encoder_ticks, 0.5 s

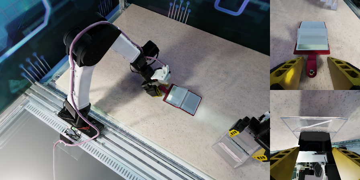R joints 3 98 69 -80 -9 21, 218 -264 91, -34 14 -93, -32 -95 -3, 84. L joints -16 112 54 -11 50 62, 310 83 15, -1 -79 -62, -100 -1 3, 61. Camera -83 -10 705, 41 25 -87, 52 -85 0
2086,3162,2832,1136,1940,2282,84,1864,3327,2657,1923,2614,2755,61

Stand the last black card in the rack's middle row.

2087,3233,2867,1138,1937,2282,79,1866,3336,2678,1928,2607,2753,40
